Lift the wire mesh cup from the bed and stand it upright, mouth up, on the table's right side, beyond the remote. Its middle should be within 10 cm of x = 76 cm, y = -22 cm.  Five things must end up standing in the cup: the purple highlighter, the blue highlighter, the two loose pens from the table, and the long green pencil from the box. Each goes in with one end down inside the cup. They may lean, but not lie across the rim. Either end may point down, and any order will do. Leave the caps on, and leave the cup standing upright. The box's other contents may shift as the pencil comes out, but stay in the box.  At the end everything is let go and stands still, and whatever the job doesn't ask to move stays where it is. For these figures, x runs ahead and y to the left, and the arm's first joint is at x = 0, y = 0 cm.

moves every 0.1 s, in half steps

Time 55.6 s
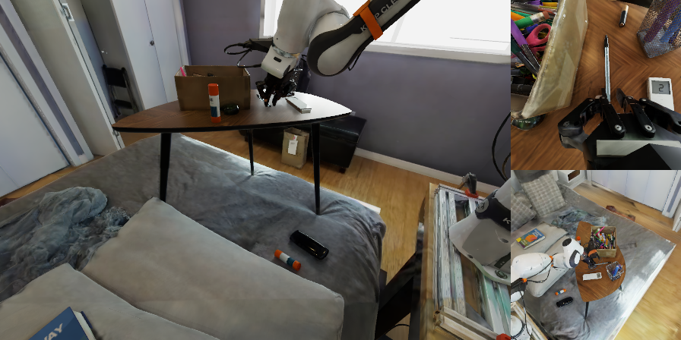C535 R514559434486587548595498531017e612452347

R492508499499498504478
R492508499499498504488
R494508499499498504493
R494508499499498504493
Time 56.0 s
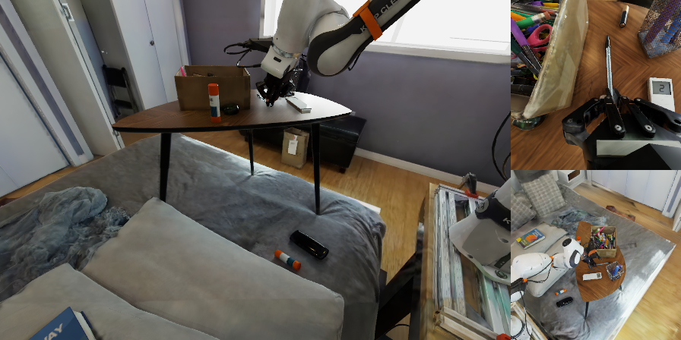C535 R513559434486587548595498531007e611452347

R494508499499498504493
R496508497
R497478493
R500448488
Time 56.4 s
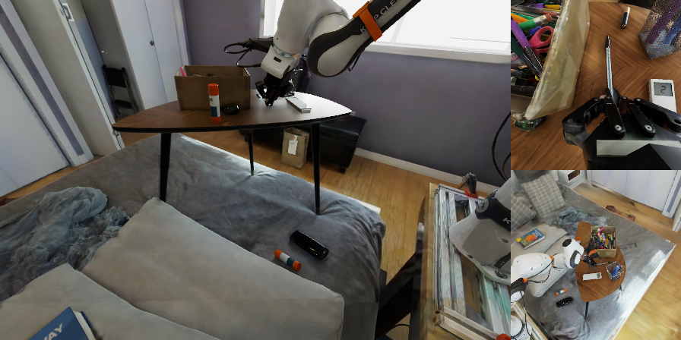C535 R513558434485586548595499531007e612452347

R502396488
R506346487497502504493
R522312515488520514493
R536300542480540529493
